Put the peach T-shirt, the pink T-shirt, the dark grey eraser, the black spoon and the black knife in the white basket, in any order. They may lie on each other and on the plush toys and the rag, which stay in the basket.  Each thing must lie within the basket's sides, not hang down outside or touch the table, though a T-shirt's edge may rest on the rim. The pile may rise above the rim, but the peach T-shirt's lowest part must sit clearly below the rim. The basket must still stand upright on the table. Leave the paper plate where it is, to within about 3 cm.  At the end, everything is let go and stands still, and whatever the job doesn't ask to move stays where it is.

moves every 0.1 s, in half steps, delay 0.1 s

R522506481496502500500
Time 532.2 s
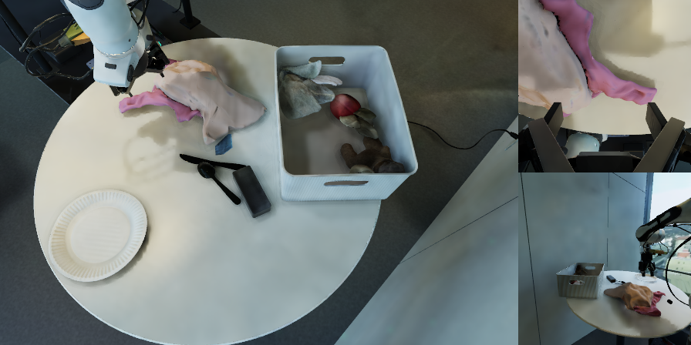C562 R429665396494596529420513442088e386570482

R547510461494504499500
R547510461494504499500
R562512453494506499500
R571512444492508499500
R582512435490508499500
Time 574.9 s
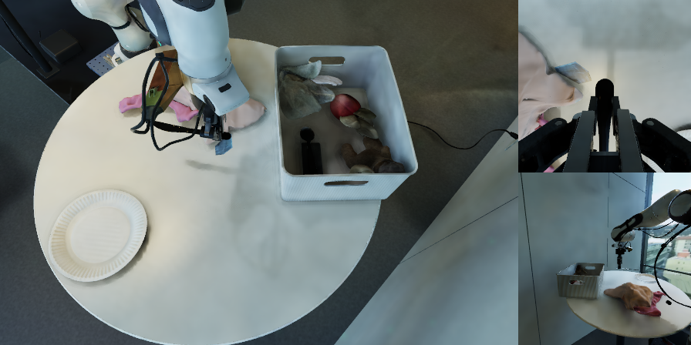C562 R477660356500600500483500402018e413574455

R573476482498544496490
R585476478499550494490
R590478474501552494490
R592480473503554494490
R592482473505556495490
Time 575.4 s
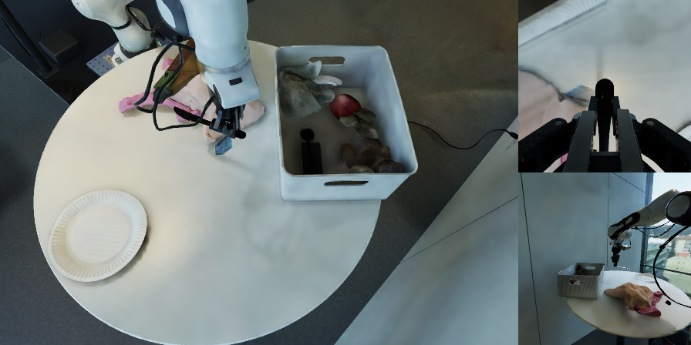C562 R489655354502600496455498411018e416575453

R592480473505556495490
R592480473505556495490
R594480473505554495490
R594480475505554495490
R594480475505554495490
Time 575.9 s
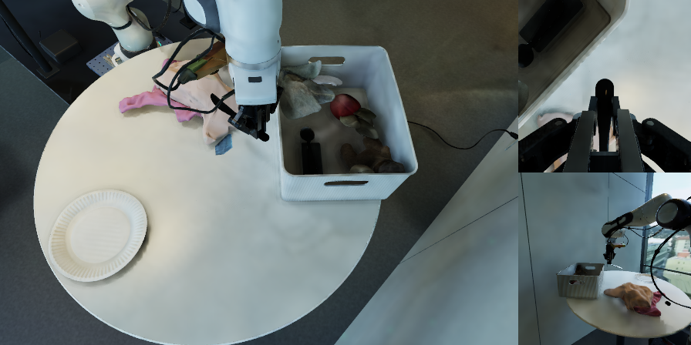C562 R502651351504600494428499431018e424579448

R592482475505556495490
R585486476505556495490
R579488475505554495490
R586492474503554492490
R594492473501552488490
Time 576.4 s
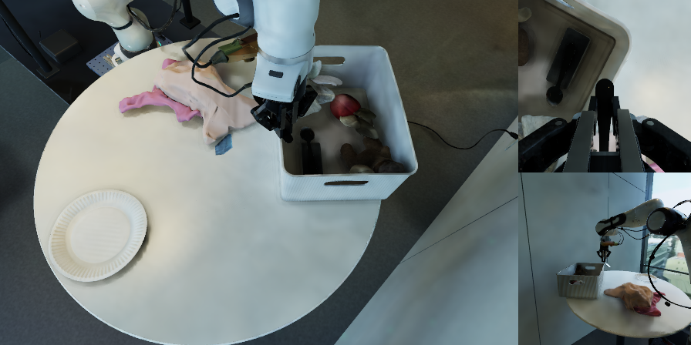C562 R515647349506599492409502459018e431584444

R596498475500552484490
R594504475498550482490
R588522474496548481490
R582536473496546481490
R561566479501534490490
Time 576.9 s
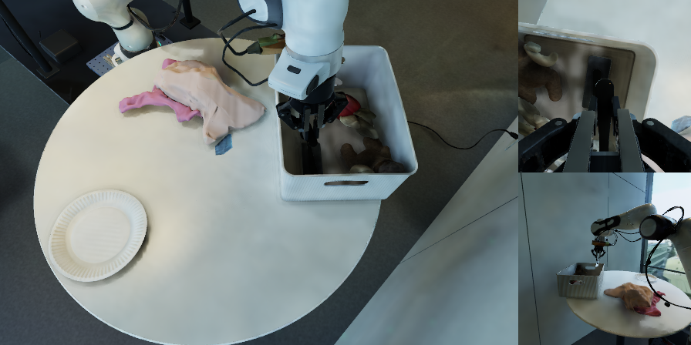C562 R529647346512598486401511488018e438589441

R542586485506520499490
R528602487510510503490
R522576486508506503490
R520576488508504503490
R519576490508502503490
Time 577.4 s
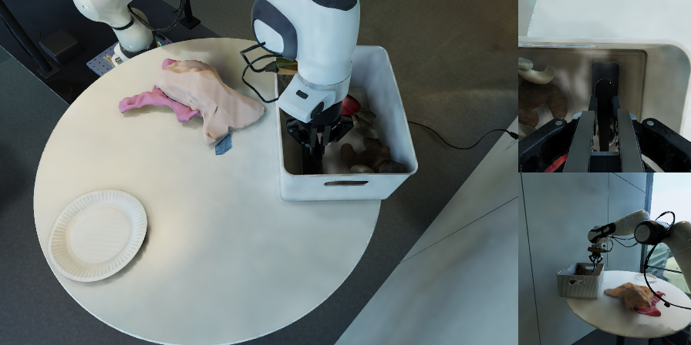C562 R532662345509599489400508496018e442594438

R519580492508502503490
R517572490506502501490
R517566490506502501490
R517556490506502501490
R515548492506502499490
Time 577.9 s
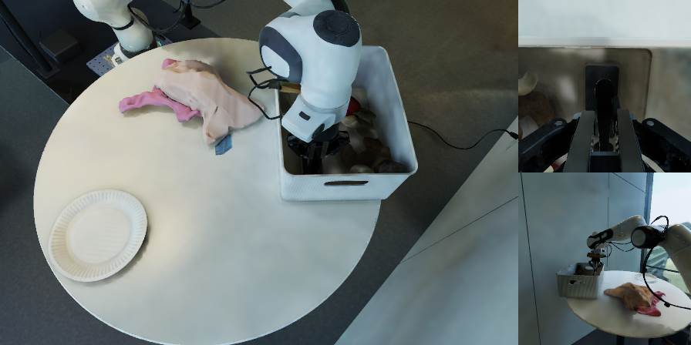C562 R532674345505600492400504496018e445598436

R517542490
R515536490504502498490
R515532490
R515530490
R515530490504502498490
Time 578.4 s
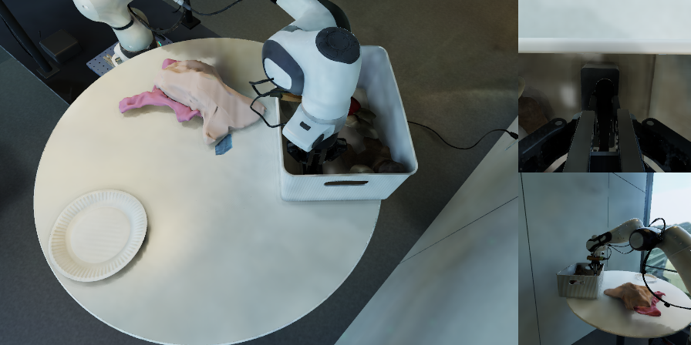C562 R532679345503600494400503497018e447600435

R515530490
R515526490
R515520492
R515514492
R515510492502502496517
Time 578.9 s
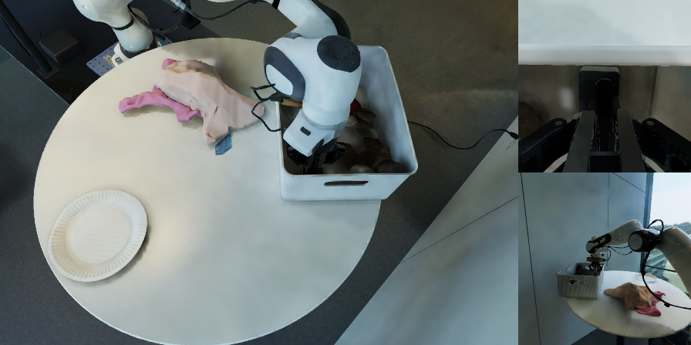C562 R533682345502600494400502497018e448602434

R515510492502502496517
R515510492504502497516
R511510491502502496510
R507508495
R502504498
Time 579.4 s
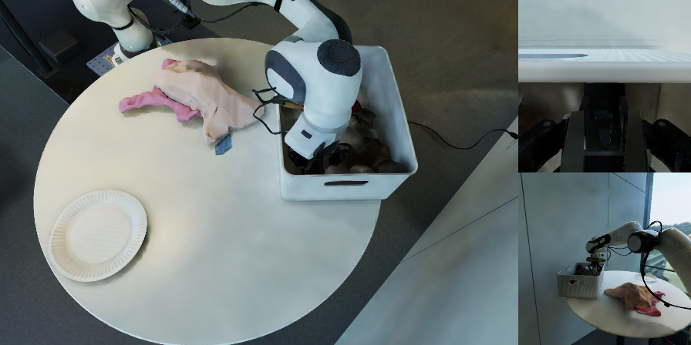C562 R534683344504600495400504498035e448603433

hold
hold
R498496502
R498498504
R496500503
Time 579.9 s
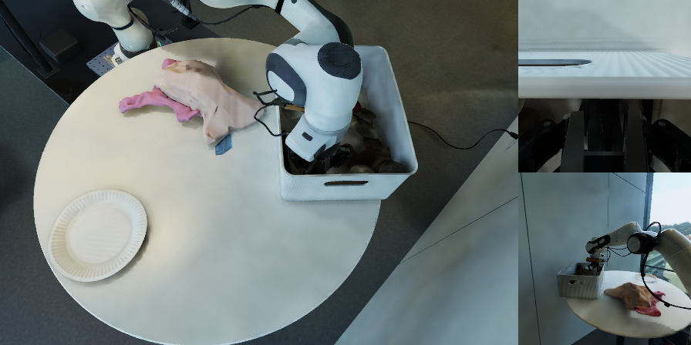C562 R535683344504600495400504498035e449603433

R496500503
R496500503
R496500503
R496500503
R498500504
R498500504
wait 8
R498468502498500498500
R498436502497500496500
R498394502493500493500
R496364503491500491500
R493350505487500488500
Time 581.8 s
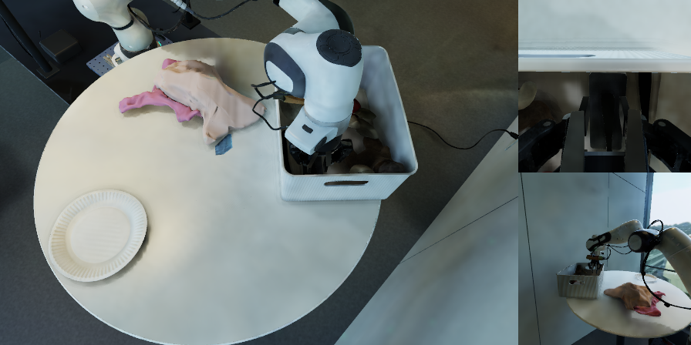C562 R535673344508599493400507498035e446600435

R489346507487500488500
R466380518493504495515
R442416529500508502515
R431448534503510506513
R421478541507514511521
